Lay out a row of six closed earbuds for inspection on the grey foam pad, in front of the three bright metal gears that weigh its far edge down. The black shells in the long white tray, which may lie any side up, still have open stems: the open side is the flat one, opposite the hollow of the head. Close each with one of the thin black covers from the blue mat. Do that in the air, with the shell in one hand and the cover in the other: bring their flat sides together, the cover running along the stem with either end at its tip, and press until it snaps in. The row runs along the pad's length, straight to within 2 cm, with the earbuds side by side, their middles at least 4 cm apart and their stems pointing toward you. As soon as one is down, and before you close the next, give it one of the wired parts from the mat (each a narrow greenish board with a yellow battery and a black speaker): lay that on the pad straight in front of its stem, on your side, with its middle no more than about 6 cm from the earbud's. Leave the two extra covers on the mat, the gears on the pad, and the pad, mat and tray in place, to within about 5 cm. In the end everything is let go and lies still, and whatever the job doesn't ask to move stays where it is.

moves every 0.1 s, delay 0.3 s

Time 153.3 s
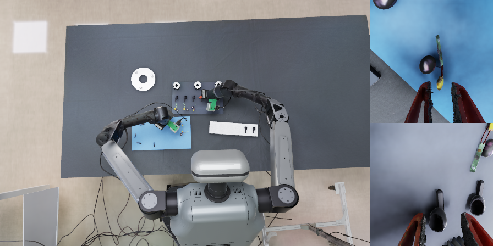C582 R527867336452587500413452496027 L475866301499600500438500422016

R503494501 L500501500
R503494501 L500502500
R503493501
R503493501 L500501500
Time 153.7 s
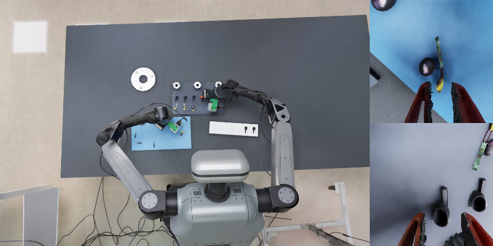C582 R529866336452588500412452496027 L475867300499600500438500422016

R503494501 L500501501
R503494500
R503493500 L500501500
R503493501 L500502500
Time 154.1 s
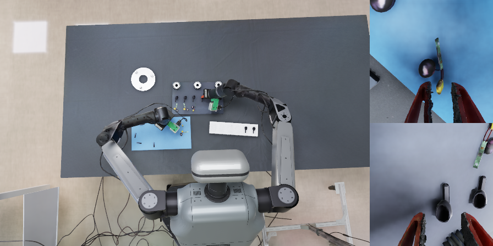C582 R530865336452588500412452496027 L475867300500600500438500422016

R503493501 L500502500
R503494501
R502494501
R501495501
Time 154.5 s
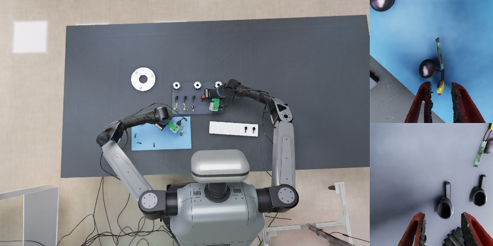C582 R531864336452588500412452496027 L475868300500600500438500422016

R500495501
R500496500
R500496500
R500497501
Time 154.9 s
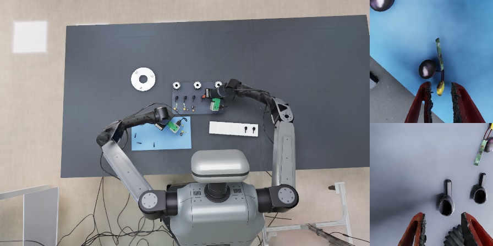C582 R531864336452588500413452496027 L475868300500600500438500422016

hold
hold
hold
hold
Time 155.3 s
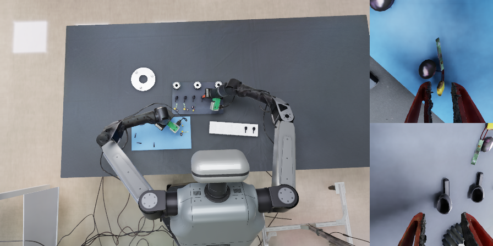C582 R531863336451587500413452496027 L475868300500600500438500422016

L500500500500501500484
L500500500500501500484
hold
hold
hold
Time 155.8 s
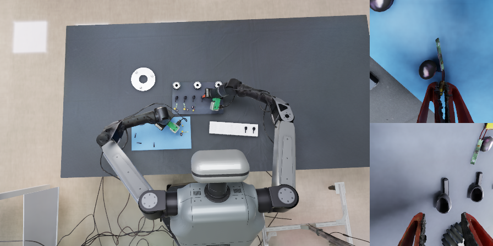C582 R531863336451587500413451496027 L475868300500600500437500422004

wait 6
R504498496 L501495501
R508496493 L501490501
R512496492500500499500 L504487502
R514496492500501498500 L504485504
R513496492500501497500 L508486505500502500497
R512497492500500497500 L509488506500504500497
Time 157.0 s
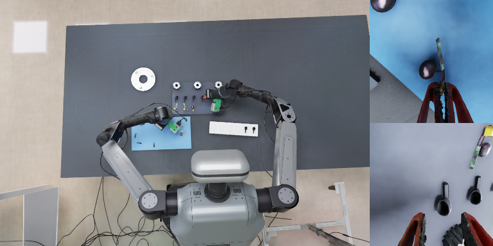C582 R534862333452588499412452497027 L476865301500600500437500422004

R511497492500500497500 L511490507501505500497
R512497491500500497500 L511492506501505500497
R512497491501500497500 L512493507500504500497
R512498492501500497500 L512494507500504501497
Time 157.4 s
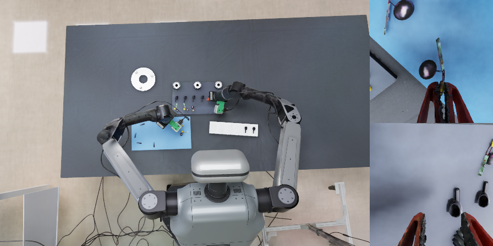C582 R538861330455590499410455498027 L479862302500600500434500425004

R512499491500500497500 L512495508501504501497
R512499491500501497500 L513497507500504500497
R512499492500501497500 L512497508500504500497
R512500492500500497500 L512497508500504500497
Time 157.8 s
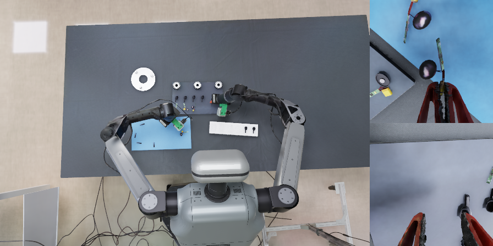C582 R542860327459591499409459499027 L484861304500600500430500429004

R512500491500500497500 L512497507501505500497
R512500491500500497500 L512497507501504500497
R512501491500500497500 L512498507500504500497
R512502491500501497500 L512497507500504501497
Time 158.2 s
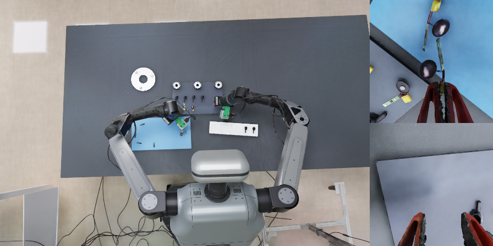C582 R547859324463593499407463500027 L488861307500600500425500434004

R512502489500501497500 L512497507500504501497
R512502489500500497500 L513497507500505500497
R512503489500500497500 L513497507501504500497
R512504489 L512497507501504500497
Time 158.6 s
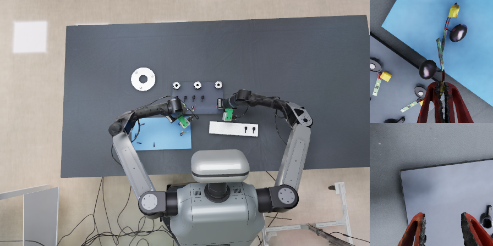C582 R552859320468595500405468500027 L493861309500600500421500439004

R512504488500500497500 L513497507500504500497
R513504489499501496500 L512498508500504500497
R511503489499500497500 L513498507500504500497
R511503489500500497500 L513497507500504500497
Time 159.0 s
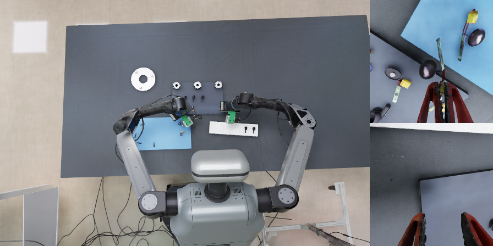C582 R556859317471596501404471501027 L497861311500600500418500443004

R512504488 L513497507501504500497
R512504488499500497500 L513497507501504500497
R513504488499501497500 L512497507500505500497
R511503489500501497500 L512497507500504500497
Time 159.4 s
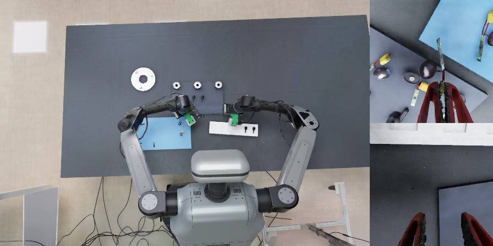C582 R560860314475597501403475501027 L502861314500600500415500447004

R512504488500501497500 L513497507501504500497
R511503488499500497500 L513497507501504500497
R512503488499500497500 L513497507500504500497
R511503489500501497500 L513497508500504500497
